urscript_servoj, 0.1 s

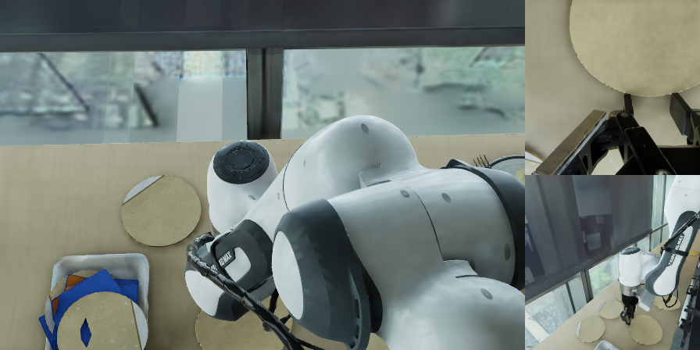R joints 12 54 8 -107 -21 162 29, 560 216 12, 2 1 -100, -11 99 1, 40. Camera -10 190 1211, 53 0 -85, -1 -100 0
servoj([0.2016, 0.9351, 0.1310, -1.8660, -0.3584, 2.8246, 0.5024])
rq_move(139)

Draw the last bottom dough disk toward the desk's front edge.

servoj([0.2234, 0.8832, 0.1164, -1.9544, -0.3583, 2.8371, 0.5438])
rq_move(140)
